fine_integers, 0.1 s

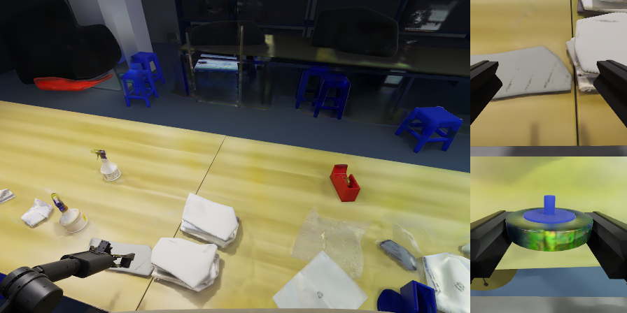R 176 -544 55, 0 1 -100, -32 -95 -1, 59. L 493 406 188, 57 -15 -81, -26 -97 0, 78. Base. Camera 118 1 962, 75 0 -66, -1 -100 -1
17642,-54355,5504,-30920,5042,85,5947,49298,40623,18761,28883,-3859,9391,7760,0,0,0

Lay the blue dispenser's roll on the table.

17127,-54258,4996,-31082,4516,4,5327,49280,40625,18735,28884,-3859,9382,7760,-1,0,4
